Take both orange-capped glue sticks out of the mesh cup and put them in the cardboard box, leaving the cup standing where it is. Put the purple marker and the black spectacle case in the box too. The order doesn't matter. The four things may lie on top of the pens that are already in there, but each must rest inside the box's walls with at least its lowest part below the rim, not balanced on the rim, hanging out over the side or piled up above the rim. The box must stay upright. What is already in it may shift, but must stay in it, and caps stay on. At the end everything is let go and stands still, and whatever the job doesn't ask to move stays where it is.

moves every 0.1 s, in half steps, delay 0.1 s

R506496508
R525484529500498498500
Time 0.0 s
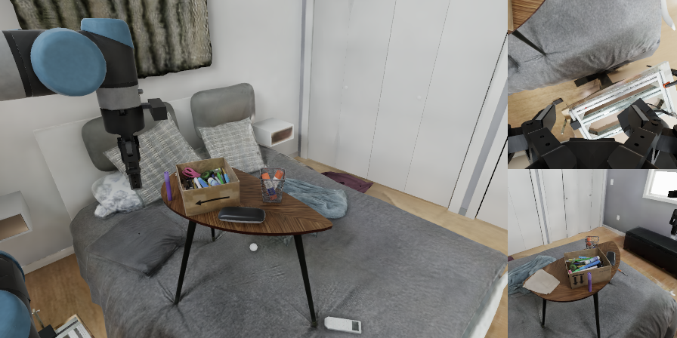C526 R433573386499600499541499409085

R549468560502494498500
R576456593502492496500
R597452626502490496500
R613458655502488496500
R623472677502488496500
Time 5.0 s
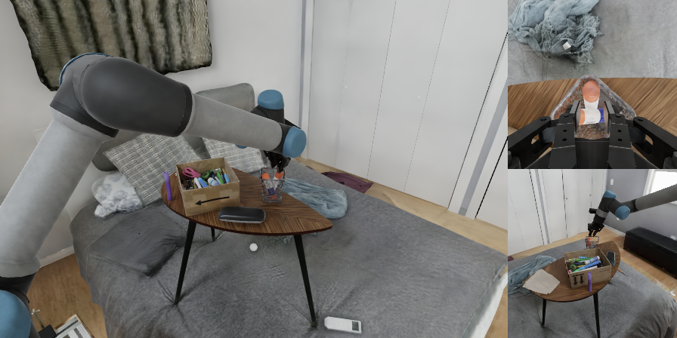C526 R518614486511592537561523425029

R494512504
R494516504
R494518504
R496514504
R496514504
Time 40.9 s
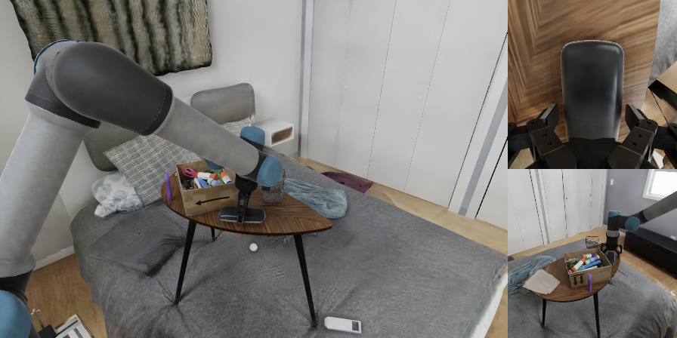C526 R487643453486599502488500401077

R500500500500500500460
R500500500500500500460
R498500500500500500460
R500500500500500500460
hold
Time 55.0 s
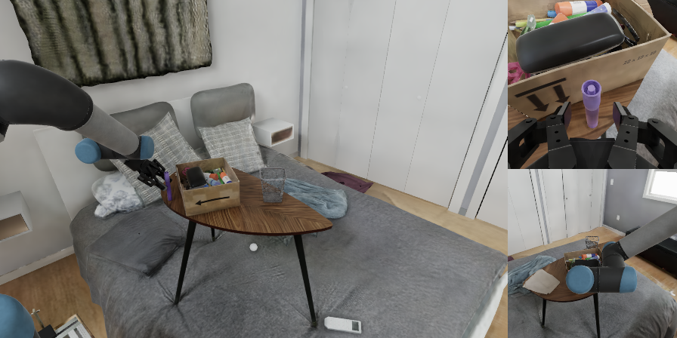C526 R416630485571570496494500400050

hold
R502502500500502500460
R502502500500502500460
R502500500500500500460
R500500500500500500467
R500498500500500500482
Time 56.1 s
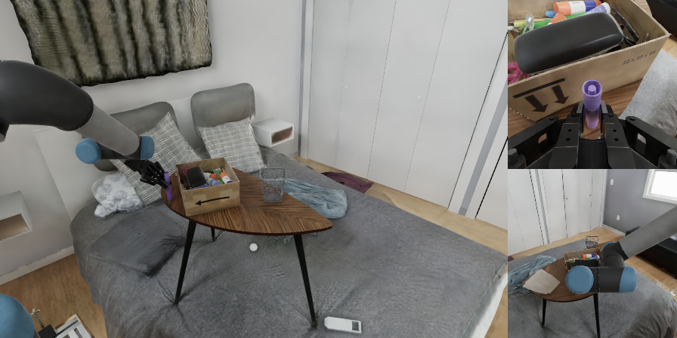C526 R416630484571570495494500400016

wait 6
R500450502
R500402502
R506370500502502504490
R514378499504502506490
R520412499511508518490
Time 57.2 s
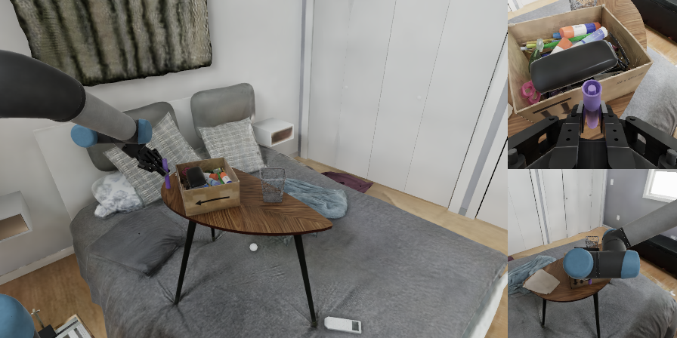C526 R417614484570571495493500400016

R522442499517512529490
R526466499520518539490
R528468499518518539490
R532468499518518539490
R532468497520518539490
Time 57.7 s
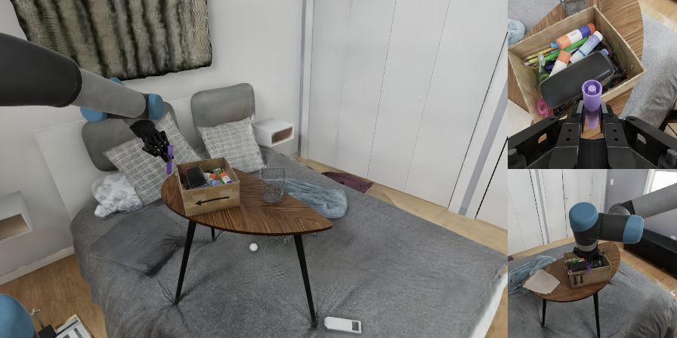C526 R422602484551586498481509402016

R534468497520518539490
R532470497520518539490
R532470499520516539490
R532468497520518539490
R520480499513512525490
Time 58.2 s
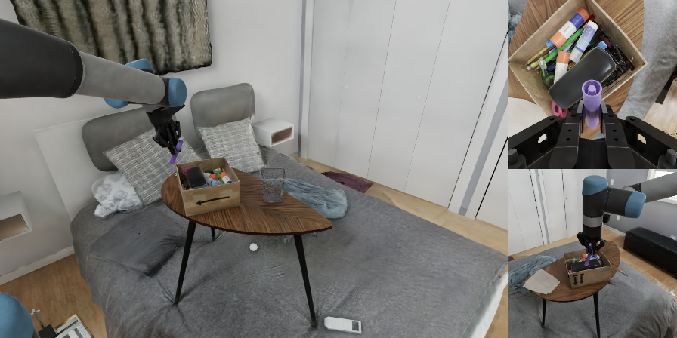C526 R429595484523597508465516408016

R508492498506506510490
R498504500
R500504498
R500504498
R500504500
hold
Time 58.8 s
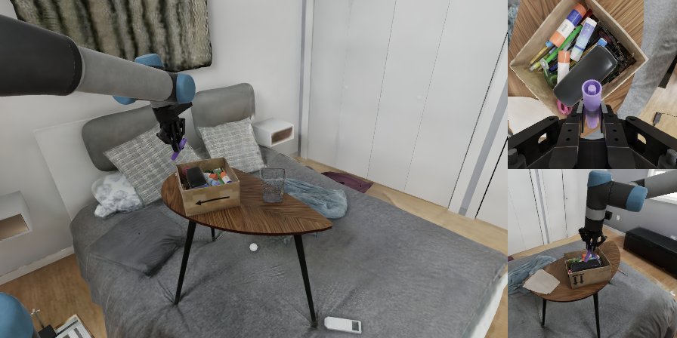C526 R431593484516598512460517410016

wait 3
R502506500500500502490
R510520500502504510490
R520538503505510522490
R532554503511516534490
R540562506514520543490
R550564504518522549490
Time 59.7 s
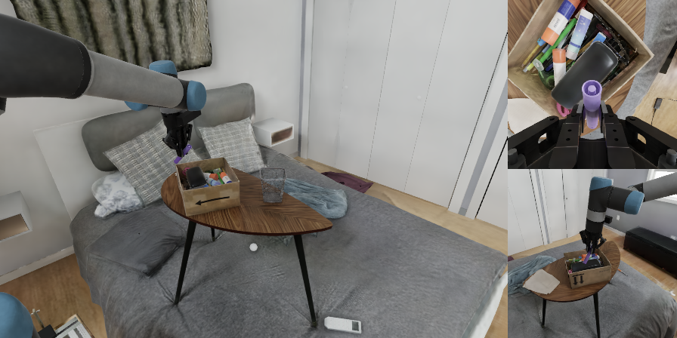C526 R435599484502599515452515414016

R558558506522524553490
R564548503526526557490
R568536501528528557490
R572522497530528553490
R572510493530526549490
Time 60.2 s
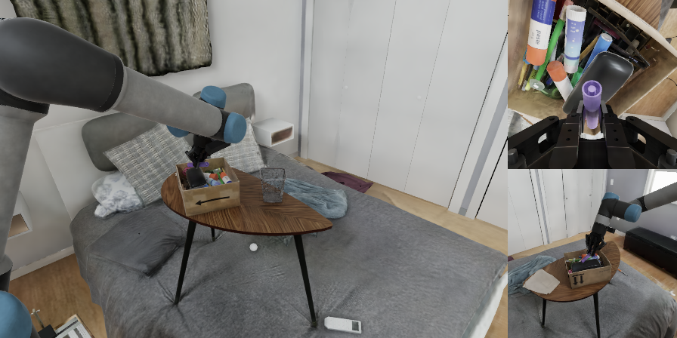C526 R448609485468587536432505427016

R570500491528524543490
R563496489524520537490
R551494488519516527490
R532496491513510517490
R516500495506504508490
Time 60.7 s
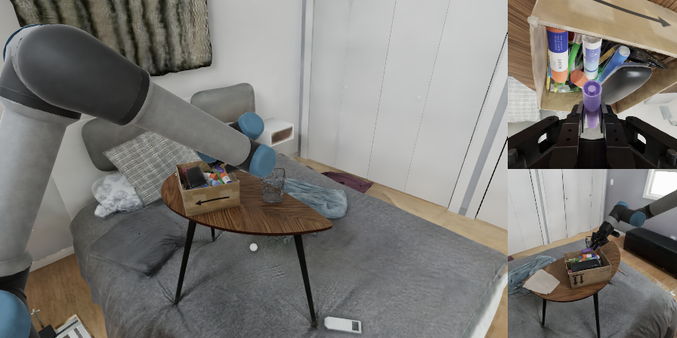C526 R462608483453566558421497439016

R504502498
hold
hold
hold
R502526500
R502574496
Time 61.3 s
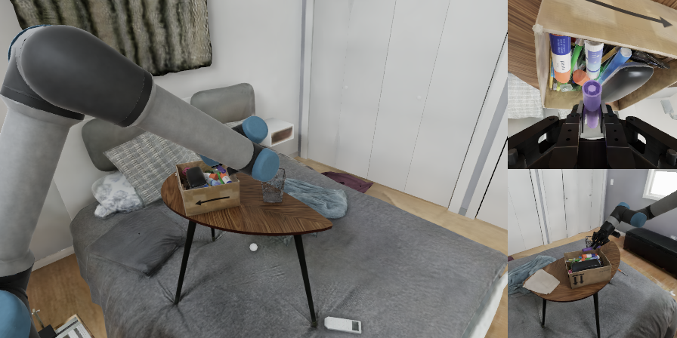C526 R463609483452564559421496439016

R502592494
R500564494
R500520498
hold
hold
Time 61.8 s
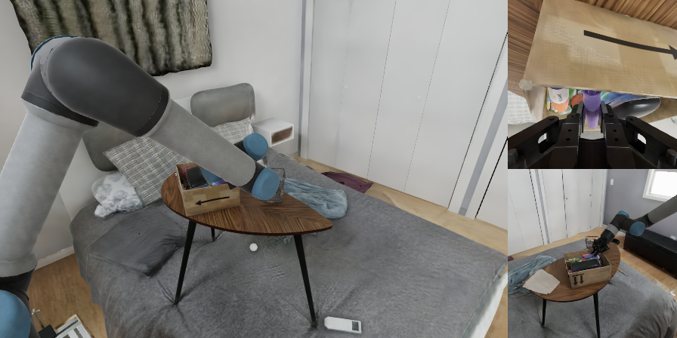C526 R463621482452564559420496439016

hold
R500502500
R500504500
R500506500
R500506500
R500506500
R500506500
R500500500
hold
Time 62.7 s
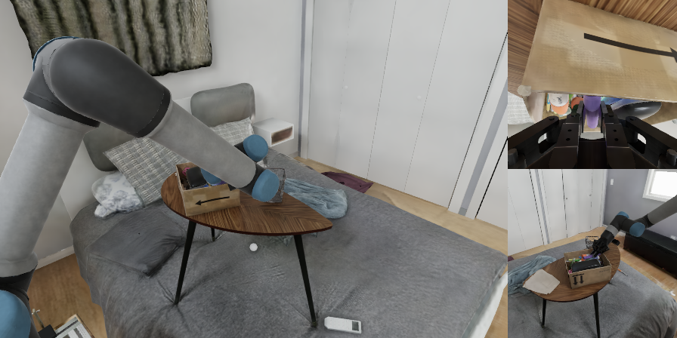C526 R463622482452564560420496439016

hold
hold
hold
R500498500500500500514
R500498500500500500511
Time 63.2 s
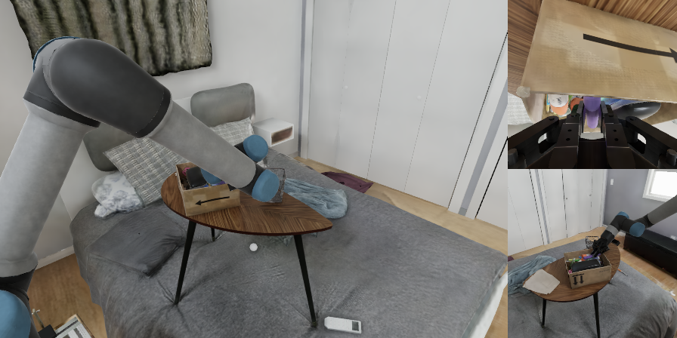C526 R463622482452564559421496439016

R500498500500500500511
hold
hold
hold
hold
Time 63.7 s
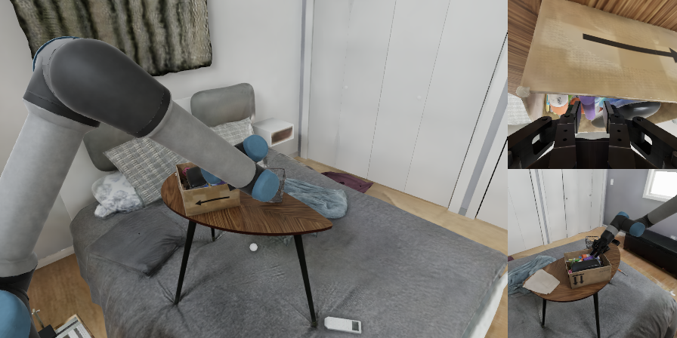C526 R463622482452564559421496439027

hold
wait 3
R502454500498500498500
R502408500496500496500
R502382500485500485500
R500392500473500477500
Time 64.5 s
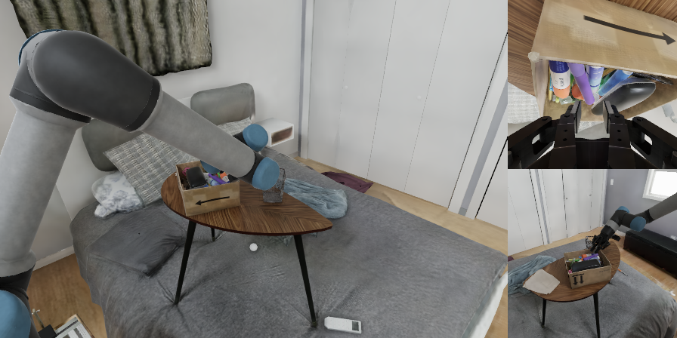C526 R464612482453566558420496440027

R500398500465500472500
R500398500465500472500
R498434500479500483500
R498472500490500492500
hold
